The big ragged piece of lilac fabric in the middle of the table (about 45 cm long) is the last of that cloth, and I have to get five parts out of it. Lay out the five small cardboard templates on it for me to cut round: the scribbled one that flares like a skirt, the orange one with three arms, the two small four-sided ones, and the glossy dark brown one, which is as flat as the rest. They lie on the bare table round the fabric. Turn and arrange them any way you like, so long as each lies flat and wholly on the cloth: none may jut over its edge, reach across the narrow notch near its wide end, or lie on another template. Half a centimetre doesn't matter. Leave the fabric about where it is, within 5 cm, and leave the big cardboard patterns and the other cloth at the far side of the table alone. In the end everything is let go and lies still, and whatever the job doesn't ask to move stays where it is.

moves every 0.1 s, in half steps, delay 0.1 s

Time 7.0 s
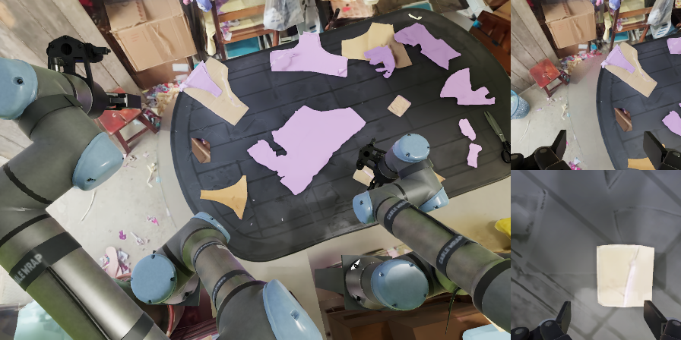C571 R599752325506600500553497585082 L418650342500589546600500500087

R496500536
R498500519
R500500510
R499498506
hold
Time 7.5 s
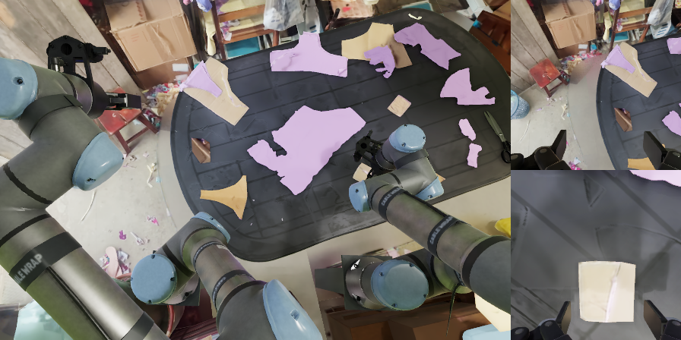C571 R598752331506600501552496585082 L418650342500589546600500500087

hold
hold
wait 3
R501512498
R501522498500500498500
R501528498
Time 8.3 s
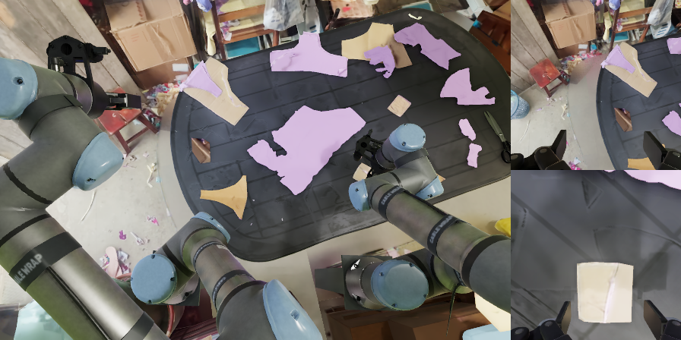C571 R598752332506600501552496585082 L418650342500589546600500500087

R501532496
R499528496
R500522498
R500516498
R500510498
